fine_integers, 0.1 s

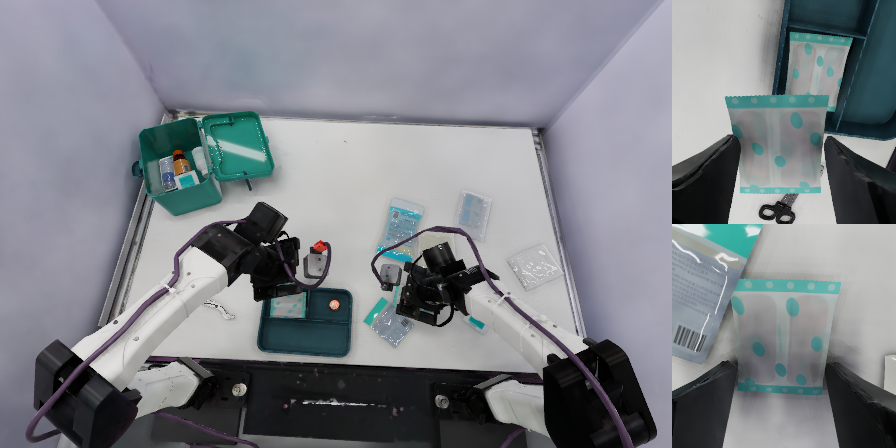R 217 -181 17, 6 36 -93, 98 -21 -2, 62. L 229 147 126, 5 -36 -93, -99 -15 0, 61. Camera 49 10 866, 39 2 -92, 5 -100 0
21737,-18149,1712,-22278,-18022,-4031,6213,22934,14725,12596,21715,-18733,4086,6070

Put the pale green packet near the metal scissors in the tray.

21730,-18327,1513,-22247,-18123,-4051,5729,19985,12804,9056,20079,-20089,3693,4938
